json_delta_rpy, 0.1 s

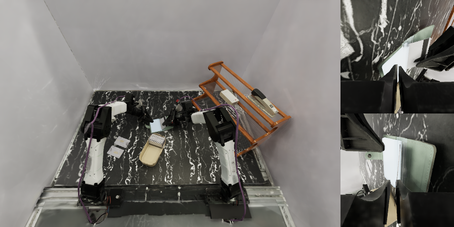R 420 0 31, 23 85 -48, 13 -51 -85, 10. L 452 90 23, 17 -76 -63, 14 -61 78, 0. Camera -110 -20 812, 62 -2 -79, -1 -100 1

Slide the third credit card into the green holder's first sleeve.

{"right": {"position": {"x": -0.2, "y": 0.5, "z": 0.1}}}
